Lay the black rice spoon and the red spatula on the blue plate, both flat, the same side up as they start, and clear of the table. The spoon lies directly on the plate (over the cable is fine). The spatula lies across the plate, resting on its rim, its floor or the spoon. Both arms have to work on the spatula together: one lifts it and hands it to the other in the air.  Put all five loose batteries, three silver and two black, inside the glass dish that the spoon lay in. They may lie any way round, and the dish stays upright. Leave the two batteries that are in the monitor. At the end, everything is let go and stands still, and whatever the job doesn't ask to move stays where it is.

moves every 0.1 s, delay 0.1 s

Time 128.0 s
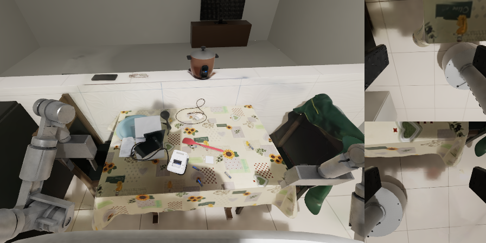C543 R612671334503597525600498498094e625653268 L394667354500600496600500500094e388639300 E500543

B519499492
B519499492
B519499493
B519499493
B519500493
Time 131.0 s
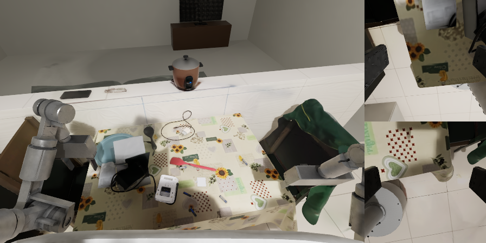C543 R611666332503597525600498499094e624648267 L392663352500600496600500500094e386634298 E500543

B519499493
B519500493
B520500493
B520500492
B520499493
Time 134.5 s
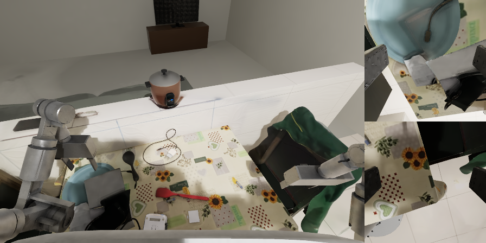C544 R609669331503597525600498497094e621651265 L391665354500600496600500498094e384637300 E500543

B514500495
B510500497
B505499498
hold
hold
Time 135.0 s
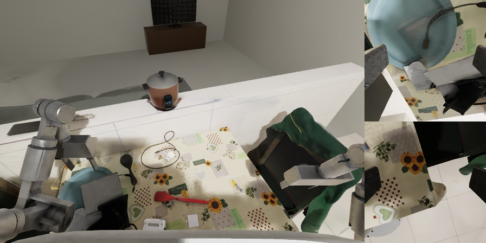C543 R610669331503597525600498498094e623651266 L392665352500600496600500499094e386637299 E500543

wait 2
L502501502e501499501
L506505507499498499500e502497504
L513510513497496497500e505494508
L520515519495495496500e508491512
L524518522495493496500e509489514
L529521523494491495500e511487515
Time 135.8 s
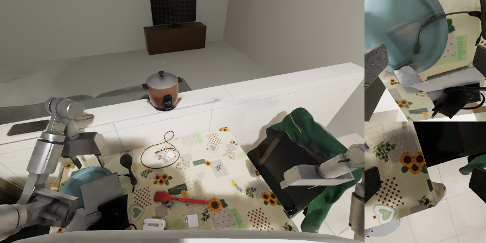C543 R610669331503597525600498498094e623651266 L399672360505599490600496508094e388633303 E500543

L532524522493490495500e512485517
L534525520492490495500e513484518
L533525516492489496500e513483517
L534524513492488496500e513482517
L531523509492488496500e512482516
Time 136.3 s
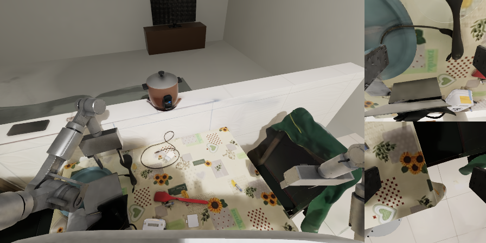C543 R610669331503597525600498498094e623651266 L417686369517596478595491530094e395626311 E500543

L527520506492488498500e511483514
L523518504493490499500e510484513
L518514502495492499500e508487510
L513510500496493499500e506491507
L508506500497496499500e504494504
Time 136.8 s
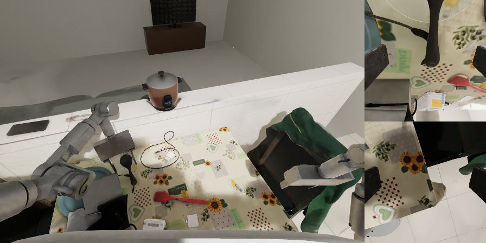C543 R610669331503597525600498498094e623651266 L428695370524592470587493548094e399619317 E500543

L503501500e502497502
hold
hold
hold
hold
L501505500500500500483
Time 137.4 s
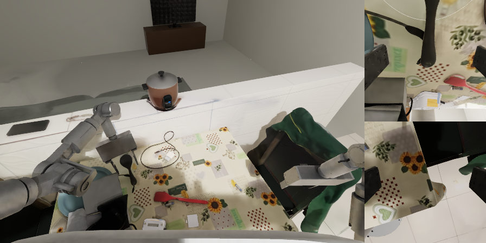C543 R610669331503597525600498498094e623651266 L429695370525592469587493549094e400618318 E500543

L502510499500500500483
L502511498501499501477
L502512498501499501481
L502513498500500500477
L502513498500500500481
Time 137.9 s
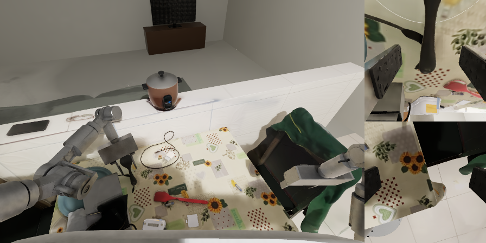C543 R610669331503597525600498498094e623651266 L430701369524592470586494550051e401619317 E500543

L502512498500500500493
L501512498500500500494
L502513498500500500494
L502513498
L501507499500500500460
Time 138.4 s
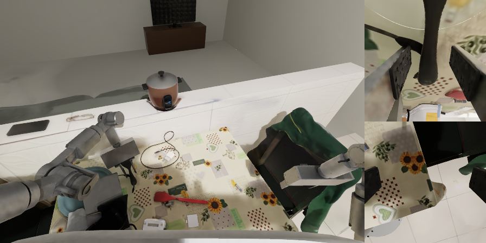C543 R610669331503597525600498498094e623651266 L431708368525592470586494550041e402619316 E500543

L500502500500500500460
L500500501500500500479
L500500501500500500481
L500500500500500500481
L500500500500500500481
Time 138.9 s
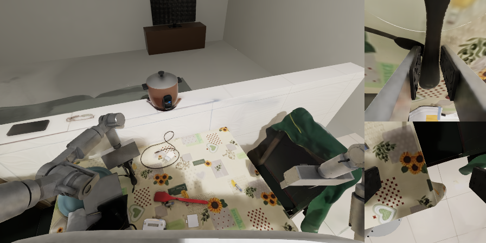C543 R610669331503597525600498498094e623651266 L431708368524592470586494550020e402619317 E500543

L500489500
L500477500
L500470499
L500465500e492503498
L500467500e492501500
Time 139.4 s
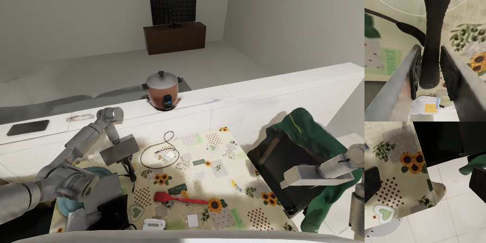C543 R610669331503597525600498498094e623651266 L432696368525592470586493550020e401620316 E500543

L499471499
L500483500
L500496500
hold
hold
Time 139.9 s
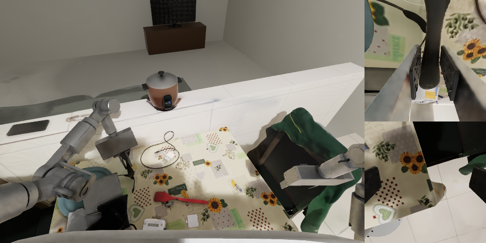C543 R610669331503597525600498498094e623651266 L431689368524592470587494550020e397622314 E500543

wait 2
L493502500500495500490e494507495
L472509500500481499490e481520482
L442516497501465499490e467534467
L415517493501455501490e459540455
L399515485500453503490e458536451
L405508481501459505490e464527455
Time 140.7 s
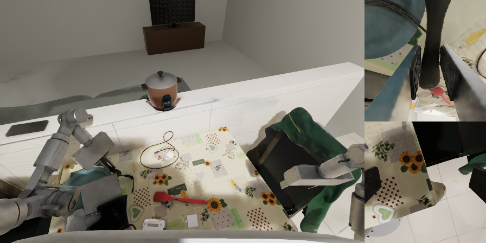C543 R610669331503597525600498498094e623651266 L398695367537593492538493592020e385634301 E500543

L436503484501474504490e477517469
L472501492500490502490e490506488
L495500498
hold
hold
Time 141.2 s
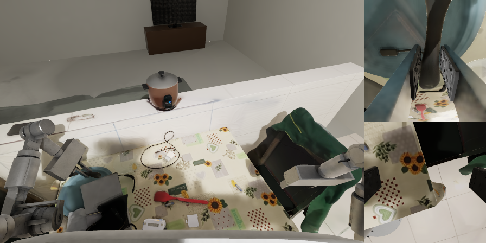C543 R610669331503597525600498498094e623651266 L381695363534594501516493598020e377640291 E500543

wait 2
L504504498
L509507496
L511508496
L510509496500501500490
L509508496
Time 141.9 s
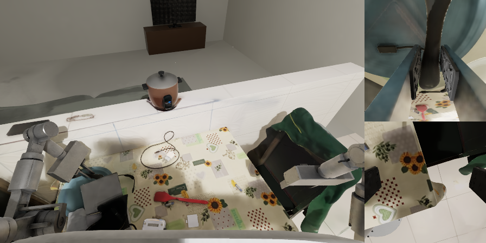C543 R610669331503597525600498498094e623651266 L385699361534594500516494598020e379642289 E500543

L509509496
L509510496
L508511496
L508511496
L508511496
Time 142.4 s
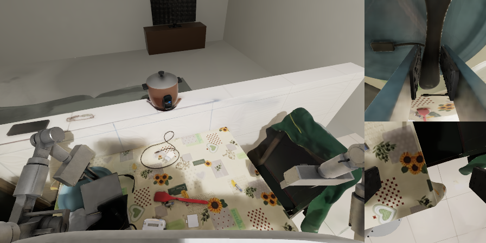C543 R610669331503597525600498498094e623651266 L390704359534594500517494598020e382644286 E500543

L505507498
L502508499
L501512499
L501514499
L501508500500501500515
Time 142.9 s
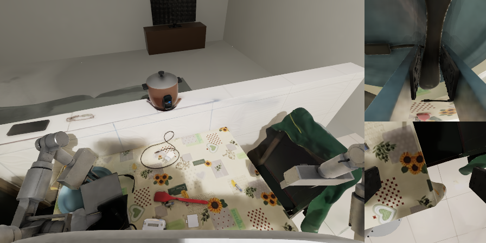C543 R610669331503597525600498498094e623651266 L391709359534594501517493598020e383646284 E500543

L500502500500501500515
L500500500500500500508
hold
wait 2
L499482500
L498464500
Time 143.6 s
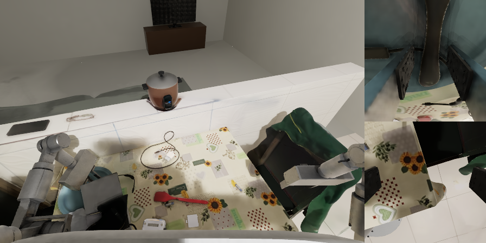C543 R610669331503597525600498498094e623651266 L392707358534594500518494598034e383645285 E500543

L491455501
L484452500
L480450501501500500506
L479452500501500500506
L478452500500500500505
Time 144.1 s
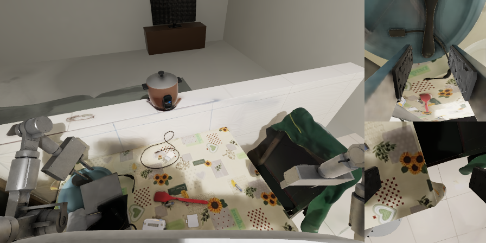C543 R610669331503597525600498498094e623651266 L384682358534594500518493598040e379639292 E500543

L478452500
L479454501
L480455501
L489475501
L497494501
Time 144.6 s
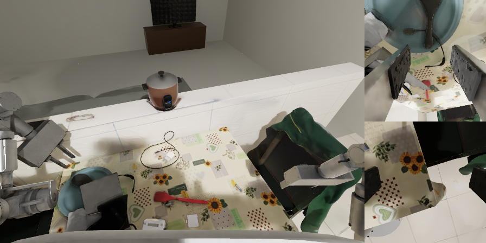C543 R610669331503597525600498498094e623651266 L373660359534594501518493598043e372631300 E500543

hold
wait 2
R493503502499497500500e496500502
R475511508497490501500e486501506
R449520514495480502500e473502512
R425527517494471502500e461502516
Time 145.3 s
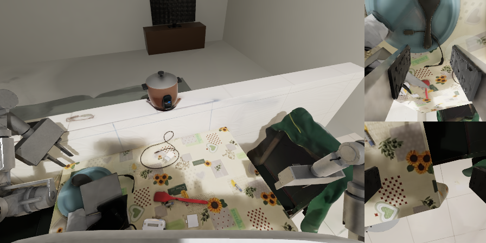C543 R600674334498598520599499513094e616651269 L374660359534594501518493598043e371630301 E500543

R409531515493465501500e452500519
R397533509493460500500e446496520
R391531504495457499500e443493520
R397528497496457497500e444490518
R406526490497459495500e446487515
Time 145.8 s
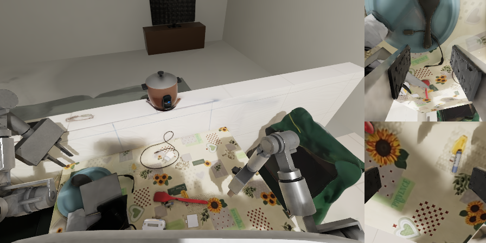C543 R547691339491600503562503578094e591649278 L373660359534594501518493598043e371630301 E500543

R418522487499463495500e451486511
R435517488500468494500e459487508
R454511490501476495500e469489505
R475507494501486497500e483494502
R491502498500495499500e494498501
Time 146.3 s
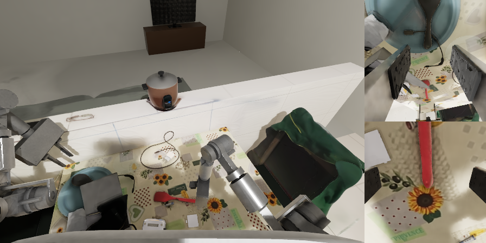C543 R516700334499600500515500599094e571644283 L373660358534594501518493598043e371630301 E500543

hold
hold
hold
hold
R500504501500500500483
R501509502500499500483
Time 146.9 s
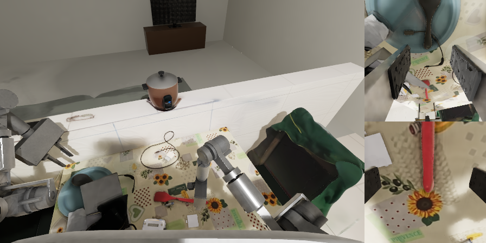C543 R516700334500600500514500599084e570643284 L373660359534594501518493598043e371630301 E500543

R501511501500499501476
R501511501500499501480
R501512501500499500476
R501514501500499500481e507500504
R501512501500499500493e508500505
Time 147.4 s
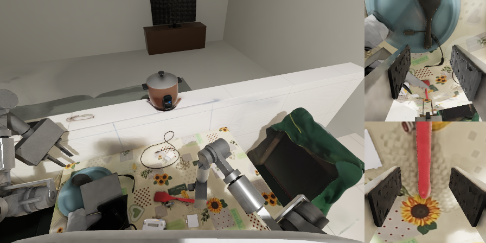C543 R516707335499600500512500599045e572644283 L373660359534594501518493598043e371630301 E500543

R502512501500499500493
R501513501500500500494
R500514500
R500509500
R500503500500500500460
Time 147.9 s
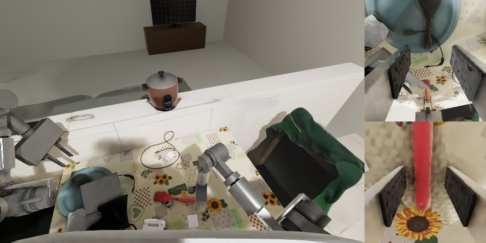C543 R517713336499600500512500599040e574645283 L373660359534594501518493598043e371630301 E500543

R500500500500500500461
R500500500500500500481
R500500500500500500483
R500500500500500500483
R500500500500500500483
R500482503
R501464506
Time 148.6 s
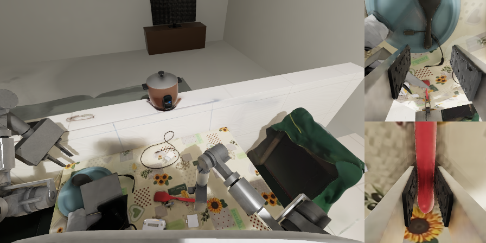C543 R518711335500600500511500599018e574643286 L373660359534594501518493598043e371630301 E500543

R502459522e501481529
R504461536500499500490e501473538
R505464543
R505466546501499500490
R505469543
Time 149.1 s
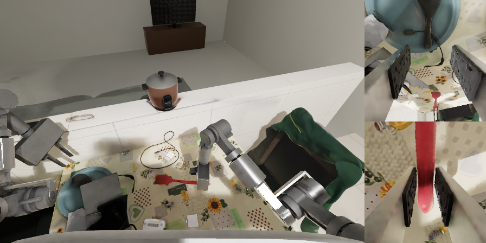C543 R520691353499600500510500599018e573632299 L373660359534594501518493598043e371630301 E500543

R504469542500499500490
R502483522
R500494507
hold
hold
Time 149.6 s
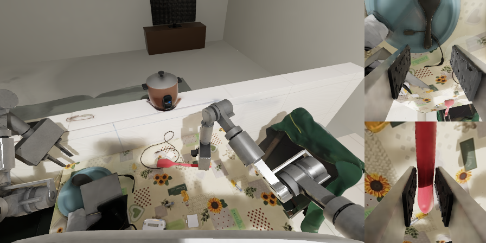C543 R521683364499600501509499600018e572622308 L373660359534594501518493598043e373630301 E500543

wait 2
L505501502e502500501
L520504509499499500500e508500504
L540509517497499500500e517500508
L559512523497499500500e524499511
L577513526497499501500e531499513
L591513523496499501500e536497514
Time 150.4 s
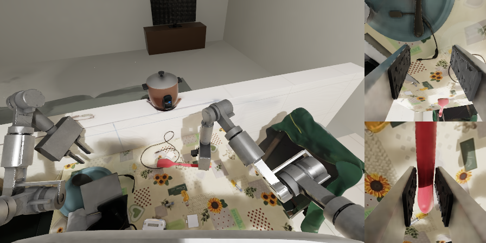C543 R521683364499600501509499600018e572622308 L398665367533594497515498599043e382629305 E500543

L602512519497499501500e541495515
L608510513498499502500e543494514
L609507506e544492512
L609504499500499501500e545490511
L601502493500498501500e543489508
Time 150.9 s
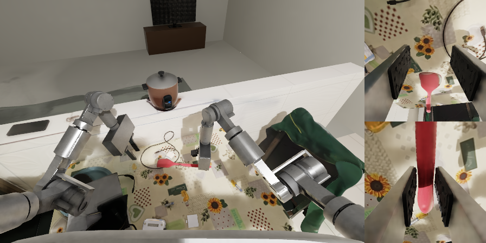C543 R521683364499600501509499600018e572622308 L455670372531595495510502599043e403626311 E500543

L588500490501499501500e538489506
L573498488502499500500e532491504
L554498489e523493502
L531499493e514495501
L511499497e505498501
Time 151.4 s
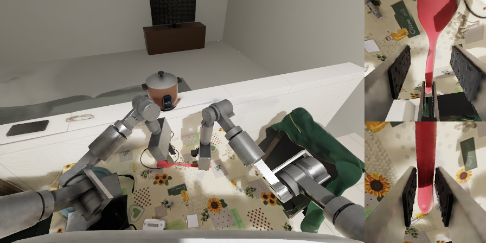C543 R521683364499600501510499600018e572622308 L489670366531595497509501600043e418622313 E500543

hold
hold
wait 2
L501506501
L502512502501500501500
L503514502
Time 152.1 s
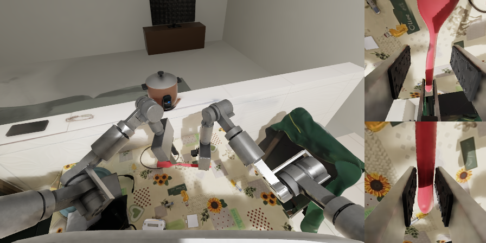C543 R521683364499600501509499600018e572622308 L490672367530595498508500600043e419622313 E500543

L503512501501501500500e489497505
L502512501501501500493e486496507
L502513501501501500493
L502514501
L502512500
